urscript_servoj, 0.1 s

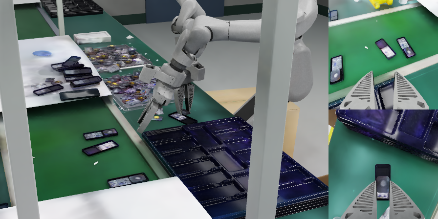R joints 24 -8 -113 -97 46 -59 41, 408 56 48, 0 1 -100, 94 34 0, 35. L joints 4 58 72 -94 -98 56 25, 645 231 99, 47 -16 -87, -34 -94 -1, 61. Camera 1126 1698 837, -33 -85 -40, -93 36 0
servoj([0.4163, -0.1350, -1.9693, -1.6974, 0.8025, -1.0345, 0.7097]) # right
rq_move(182) # right
servoj([0.0732, 1.0156, 1.2512, -1.6339, -1.7169, 0.9735, 0.4319]) # left
rq_move(126) # left

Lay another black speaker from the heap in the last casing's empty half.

servoj([0.3946, -0.1342, -1.9540, -1.6754, 0.8058, -1.0029, 0.7145]) # right
rq_move(205) # right
rq_move(122) # left
